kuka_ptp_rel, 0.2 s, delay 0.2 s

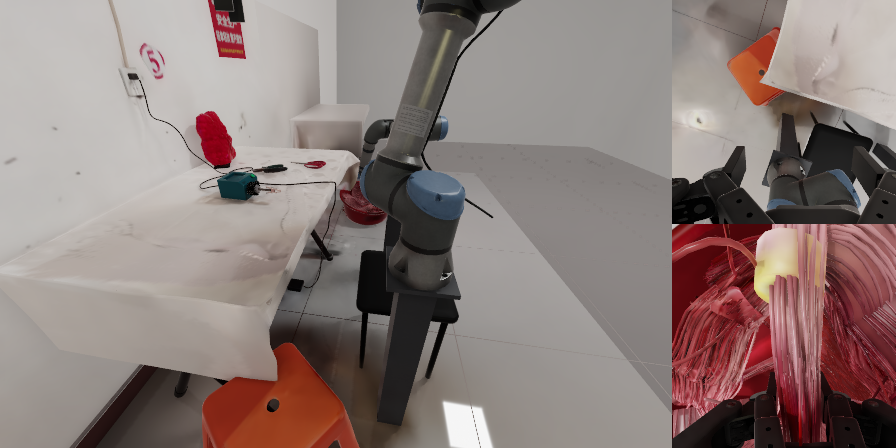R joints -155 -190 -53 -26 90 -174, 170 -1096 199, 1 0 -100, 95 31 1, 32. L joints -51 -73 -79 -117 90 20, 334 512 1215, 0 0 -100, 31 -95 0, 86. Camera 121 932 1159, 14 -84 -52, -99 -16 0

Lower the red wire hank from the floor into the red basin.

R: PTP_REL {A1 0.41, A2 -0.35, A3 0.28, A4 0.06, A5 -0.56, A6 0.72}
R: GRIP(0.0)
L: GRIP(86.7)
